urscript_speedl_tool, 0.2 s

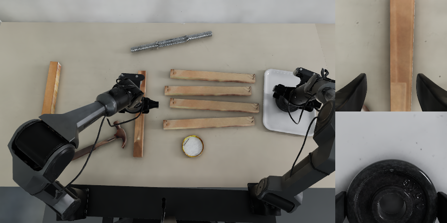R 467 833 351, 10 97 21, 90 0 -43, 95. L -116 784 301, -5 98 17, 100 5 -2, 56. Camera 851, 0 94 34, 100 0 0

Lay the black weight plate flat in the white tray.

speedl(in_tool([0.001, 0.002, 0.000, 0.00, 0.00, 0.00]), a=5) # right
rq_move(76) # right
speedl(in_tool([-0.002, -0.002, 0.000, 0.00, -0.01, 0.00]), a=5) # left
rq_move(122) # left
